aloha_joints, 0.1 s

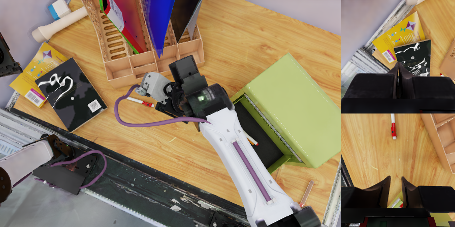R joints 47 115 96 -54 -16 -42, 275 26 105, -1 40 -91, 100 3 0, 29. L joints 45 73 61 -53 0 -1, 191 494 152, 29 30 -91, 71 -70 0, 0. Camera 155 1 749, 15 6 -99, 40 -92 0
[0.779, 1.274, 1.061, -0.920, -0.008, -0.011, 0.00, 0.827, 1.999, 1.672, -0.934, -0.284, -0.732, 0.32]

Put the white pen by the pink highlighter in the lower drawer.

[0.779, 1.274, 1.061, -0.920, -0.008, -0.011, 0.00, 0.885, 2.104, 1.722, -0.677, -0.460, -0.648, 0.35]
